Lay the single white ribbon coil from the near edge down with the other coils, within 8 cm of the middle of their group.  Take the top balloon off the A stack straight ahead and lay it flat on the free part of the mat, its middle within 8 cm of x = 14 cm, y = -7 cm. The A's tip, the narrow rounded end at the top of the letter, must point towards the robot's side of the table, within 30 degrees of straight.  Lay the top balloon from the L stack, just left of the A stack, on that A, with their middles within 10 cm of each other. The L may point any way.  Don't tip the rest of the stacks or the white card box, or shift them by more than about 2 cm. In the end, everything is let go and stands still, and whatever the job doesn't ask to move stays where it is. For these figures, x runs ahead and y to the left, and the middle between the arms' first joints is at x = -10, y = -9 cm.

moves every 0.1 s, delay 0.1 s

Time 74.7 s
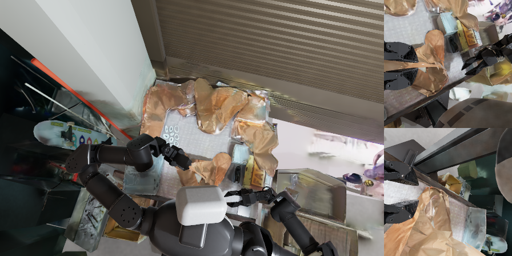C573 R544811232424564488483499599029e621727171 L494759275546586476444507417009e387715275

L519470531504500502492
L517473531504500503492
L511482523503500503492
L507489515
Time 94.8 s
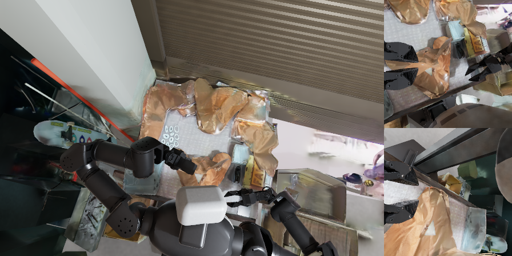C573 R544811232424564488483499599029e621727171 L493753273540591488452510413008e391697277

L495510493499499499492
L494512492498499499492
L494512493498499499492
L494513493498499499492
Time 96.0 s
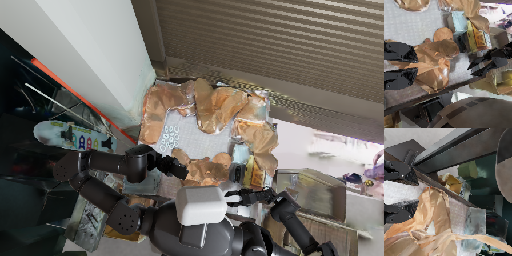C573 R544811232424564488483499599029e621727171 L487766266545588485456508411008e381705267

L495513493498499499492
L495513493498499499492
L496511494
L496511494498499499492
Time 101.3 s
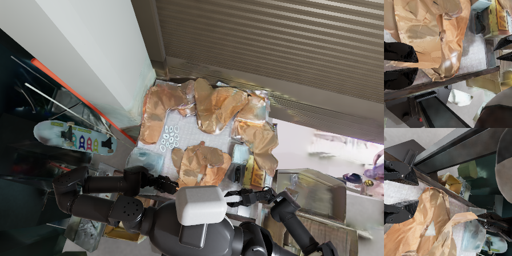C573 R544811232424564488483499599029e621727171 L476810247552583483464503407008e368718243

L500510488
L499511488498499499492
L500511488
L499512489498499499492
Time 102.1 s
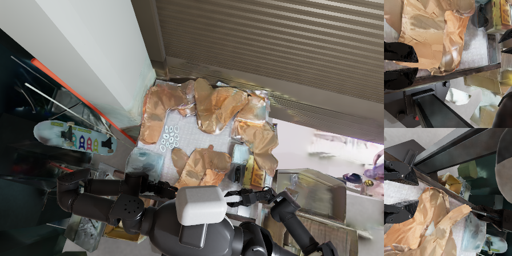C573 R544811232424564488483499599029e621727171 L476817239555582482466502406008e368720243

L501513491
L501513491
L500512491
L500512491
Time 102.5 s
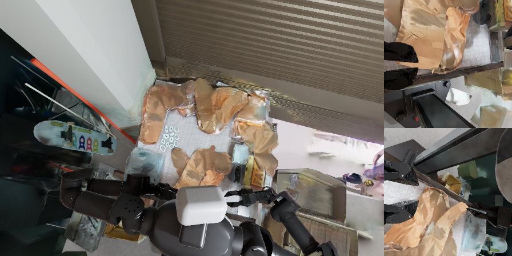C573 R544811232424564488483499599029e621727171 L476822237555582482466502406008e369723245

L501511492
L501508494
L500508495
L501508496
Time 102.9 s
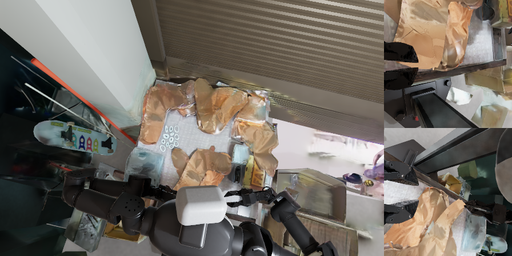C573 R544811232424564488483499599029e621727171 L476826234555582482466502406008e370725246

L501508496
L501508496
L500507496
L500506496
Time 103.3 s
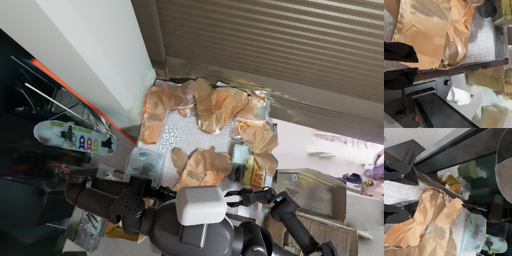C573 R544811232424564488483499599029e621727171 L476830233555582482466502406008e371727248

L501505497
L501505497
L501505498
L501504498
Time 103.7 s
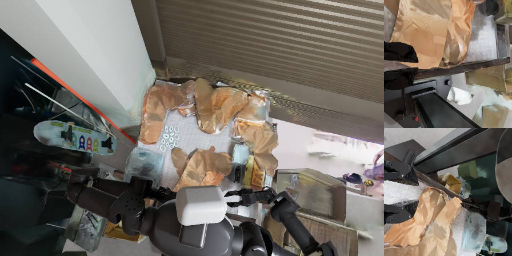C573 R544811232424564488483499599029e621727171 L476832231555582482466502406008e372729249

L501504498
L501504497
L500504498
L500504498
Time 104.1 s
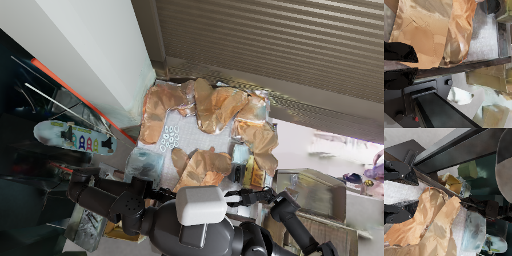C573 R544811232424564488483499599029e621727171 L476833231555582482466502406008e373730249

L501505498
L501505497
L501504497
L501503498
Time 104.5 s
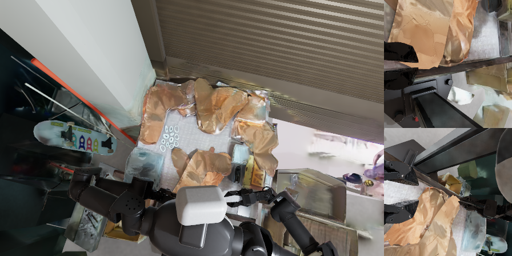C573 R544811232424564488483499599029e621727171 L476835230555582482466502406008e373731250

hold
hold
hold
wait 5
L500500500500500500522
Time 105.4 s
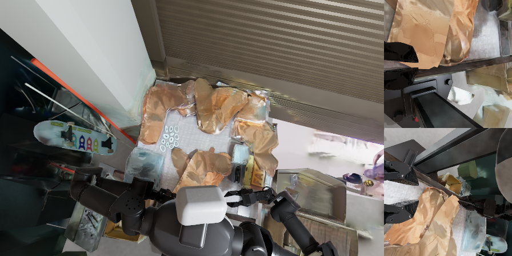C573 R544811232424564488483499599029e621727171 L477836229555582482466502406008e374732250

L500500500500500500522
L500500500500500500519
L500500500500500500508
hold
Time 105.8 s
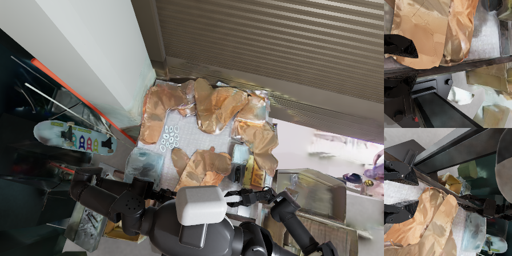C573 R544811232424564488483499599029e621727171 L477836229555582482466502406027e374732250

hold
hold
hold
L484484509
L469468517
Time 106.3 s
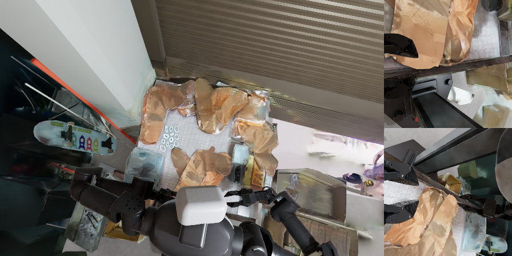C573 R544811232424564488483499599029e621727171 L476835229555582481466502406029e373729248

L462462524
L462462526
L462462527
L461462527
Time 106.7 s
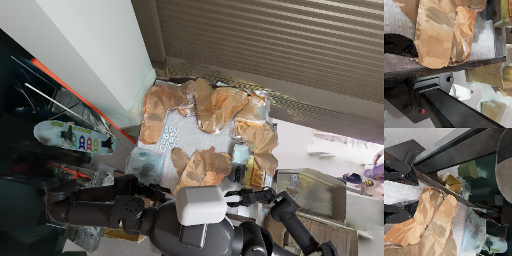C573 R544811232424564488483499599029e621727171 L461820236555581480465500406029e365711229

L476477518
L490494511e501490495
L499499502e500497504
hold
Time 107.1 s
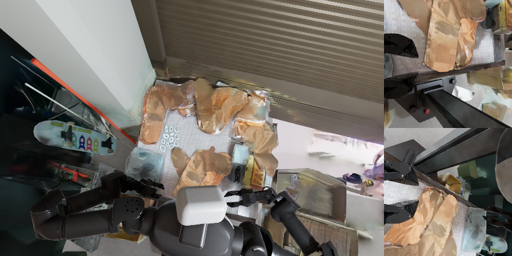C573 R544811232424564488483499599029e621727171 L454812242555582482467502406029e365701218

hold
hold
hold
hold
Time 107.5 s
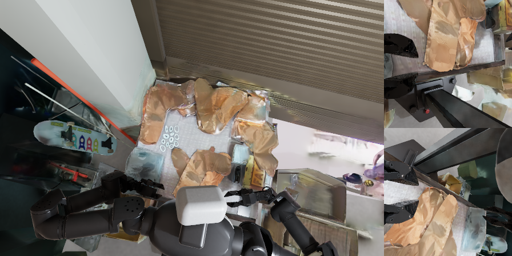C573 R544811232424564488483499599029e621727171 L454812242555582482466502406029e365701218

hold
hold
hold
hold
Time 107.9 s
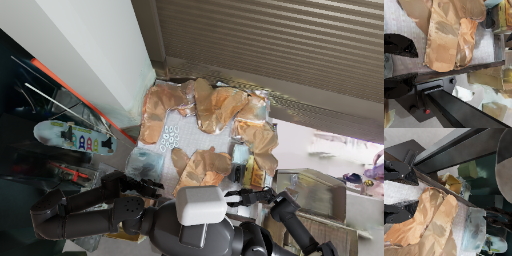C573 R544811232424564488483499599029e621727171 L454812242555582482466502406029e365701218

hold
hold
hold
hold
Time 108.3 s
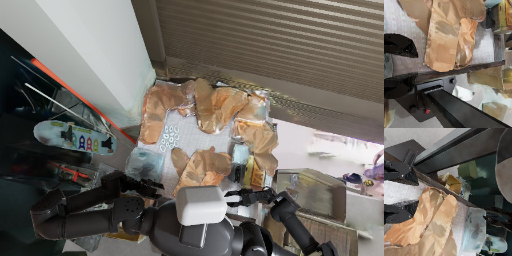C573 R544811232424564488483499599029e621727171 L454812242555582482466502406029e365701218

done
